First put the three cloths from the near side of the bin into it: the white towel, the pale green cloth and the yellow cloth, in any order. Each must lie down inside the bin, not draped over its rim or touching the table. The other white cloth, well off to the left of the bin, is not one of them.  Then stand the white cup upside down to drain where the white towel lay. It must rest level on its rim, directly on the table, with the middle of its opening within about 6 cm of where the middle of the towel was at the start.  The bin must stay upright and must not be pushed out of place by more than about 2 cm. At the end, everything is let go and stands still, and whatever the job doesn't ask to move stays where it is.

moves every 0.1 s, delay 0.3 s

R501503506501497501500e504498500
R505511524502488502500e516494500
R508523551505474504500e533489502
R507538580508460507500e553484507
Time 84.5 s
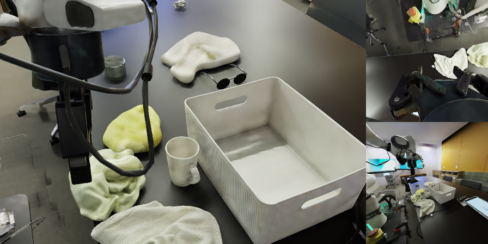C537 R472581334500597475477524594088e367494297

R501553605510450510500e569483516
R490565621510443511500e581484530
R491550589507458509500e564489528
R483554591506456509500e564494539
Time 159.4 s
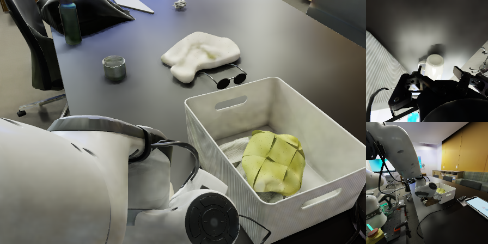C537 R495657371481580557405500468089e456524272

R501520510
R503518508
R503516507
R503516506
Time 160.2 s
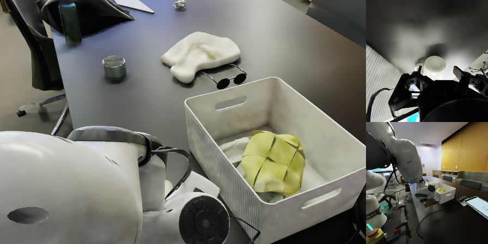C537 R492664376480579557405499468089e460529275

R504509501
R504508500
R504508500
R504508500
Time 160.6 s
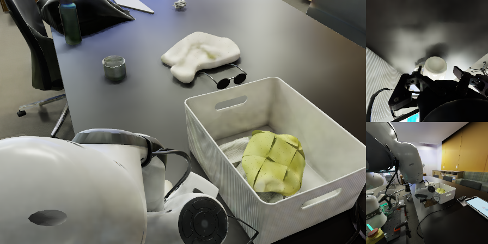C537 R492665377480579558405499468089e462530276

R502507500
R501505501
R501502500
hold
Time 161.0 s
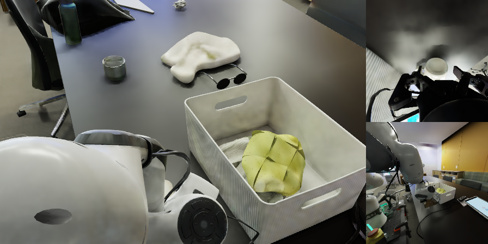C537 R493666377481580557405500468089e462530277

hold
hold
hold
hold
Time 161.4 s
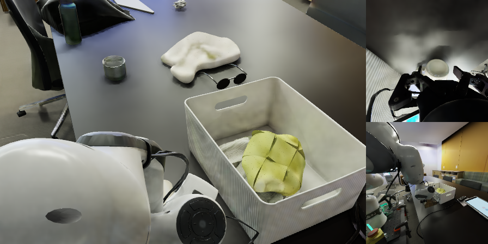C537 R493667377482580557405501468089e463531277

hold
R499499500500500501460
R499499500500500501460
R499499500500500500460
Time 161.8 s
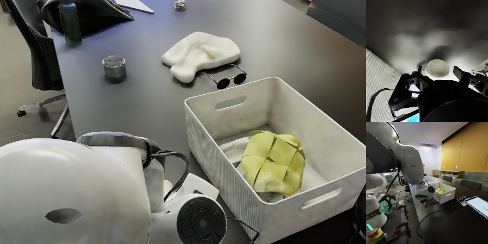C537 R493667377482580557405500469089e463531277

R499499500500500500460
R499499500500499500460
R499499500500499500460
R499499500500499500460
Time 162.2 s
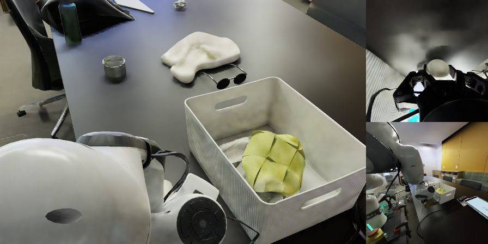C537 R493667377482580557405500469064e463531277

R499499500500500500460
hold
hold
hold
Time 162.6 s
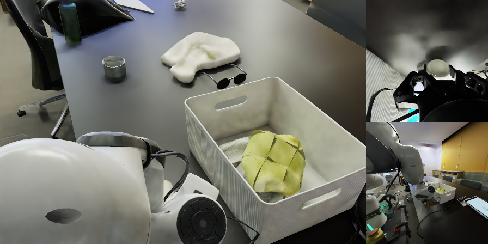C537 R493667377482580557405500469064e462529278

hold
R499484497496500499490
R499470495492500498490
R499463491484500495490
R498460486477499492490
R497462481472499490490
R497464479469499489490
R500467477468499488490
R503469476468500487490
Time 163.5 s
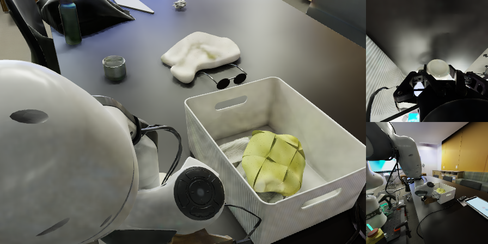C537 R493658377485589543405499469064e454516290

R505469477470501486490
R506469478471501486490
R505471480473501487490
R506473482474502488490
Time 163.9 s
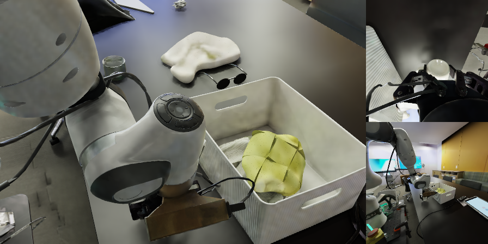C537 R492653373491598517406497467064e443504306

R507476485475502488490
R509478488475502488490
R509481491475501488490
R508482492475501489490
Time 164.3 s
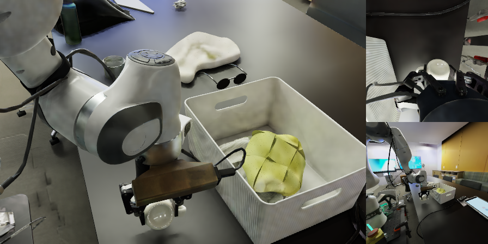C537 R491647366503599485406498467064e433498317

R508485494475501489490
R507489496476501490490
R507495498476501490490
R507500499476501491490
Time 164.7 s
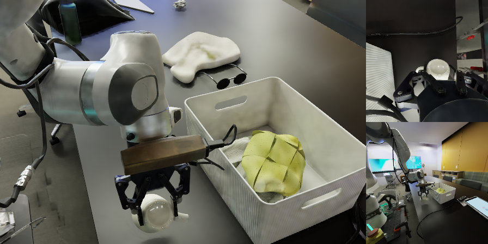C537 R491643362512592462405499468064e431498322

R507506500475501492490
R506511501475501492490
R506515502475501492490
R505518502475501492490
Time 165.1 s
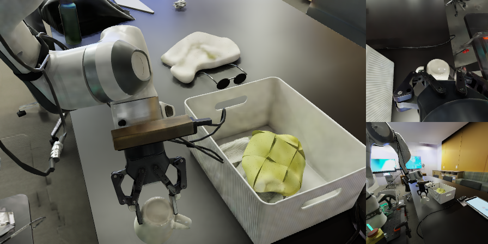C537 R492640360521577440405501468064e433502329

R505520503479501493490
R505519503484501495490
R504517503488501497490
R504513502492502499490
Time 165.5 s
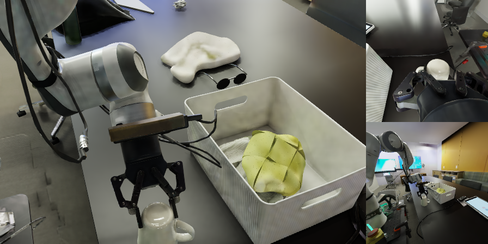C537 R492643359527557423405501467064e439512340

R504511502495501500490
R503510502497501500490
R502508502
R500506501
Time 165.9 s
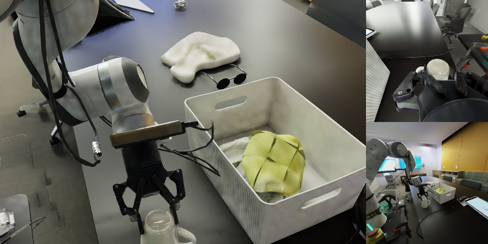C537 R493648359528552419405500468064e443518346

R500504501
R499502501
R500502501
R499501501
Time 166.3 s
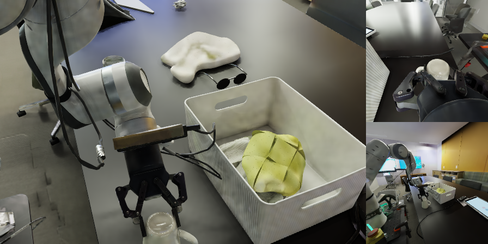C537 R493649359528551419405501468064e443520347

R499501501
R499501501
hold
hold
hold
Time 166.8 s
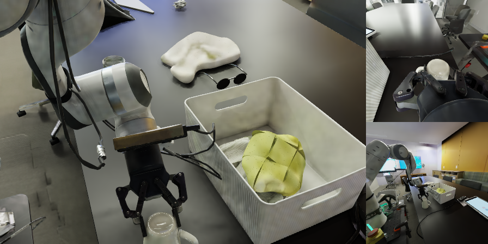C537 R493649359528550418405501468064e444520348

hold
R498500499
R498500499
hold
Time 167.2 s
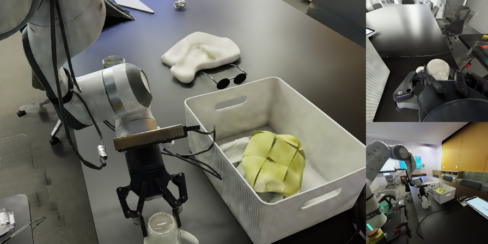C537 R494649360528550418405501468064e444521348

hold
hold
hold
hold
R500499500500500500525
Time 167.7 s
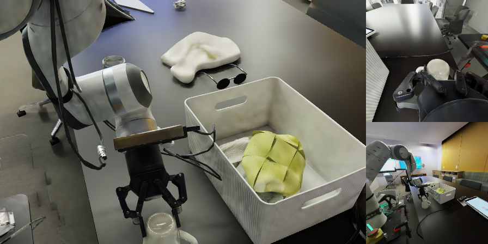C537 R493650359527550418405500469064e444521348

R500499500500500500525
R500499500500500500525
R500500501501500500518
R499501501501500500508
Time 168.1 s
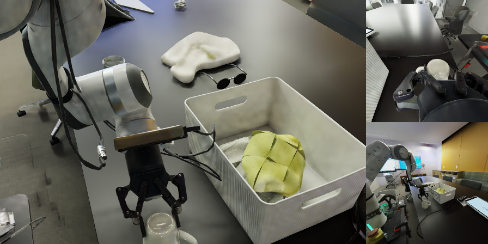C537 R493649359527549417405500469075e444521348

hold
R499502500
hold
hold
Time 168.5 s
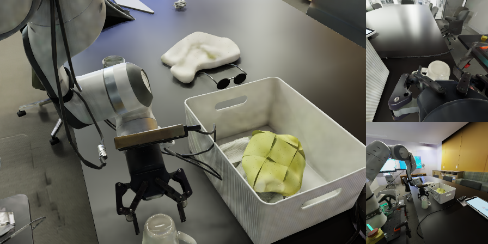C537 R493649360527550417405500469088e443520348

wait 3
R494488515
R489475529
R487457537
R487442538
R489435533
R490432527
R494452516
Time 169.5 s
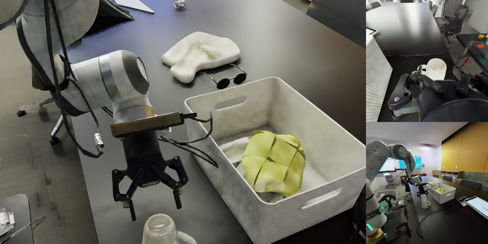C537 R490641368527551418405501469088e440518348

R497472507
R500489501
R500498498497501501500
R500500498497501501500
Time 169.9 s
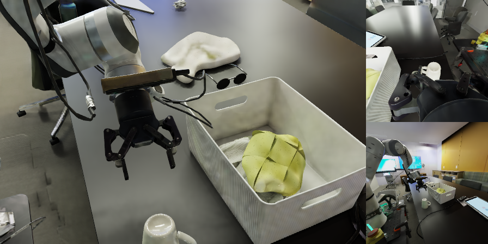C537 R488625375528552419405501468088e434512347

hold
hold
R501502502
R501501503
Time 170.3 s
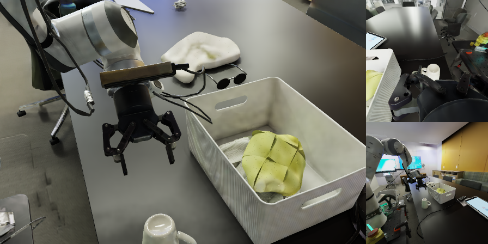C537 R488624374528550418405500468088e434512347

R501500502
hold
hold
hold
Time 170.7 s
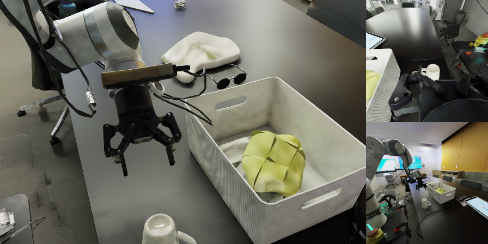C537 R488624375527550417405500469088e434513347

hold
hold
hold
hold
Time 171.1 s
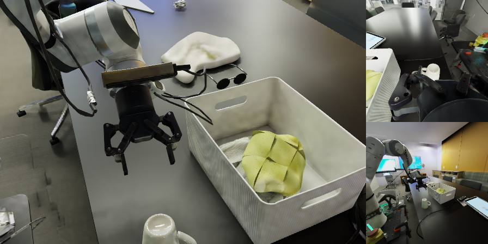C537 R488624375527550418405500469088e434513347

hold
hold
hold
hold
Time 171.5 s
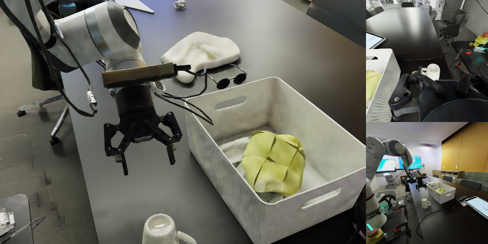C537 R488624375527550418405500469088e435513347

hold
hold
hold
hold
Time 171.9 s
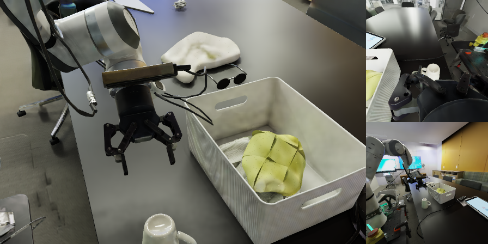C537 R488624375527550418405500469088e435513347

done
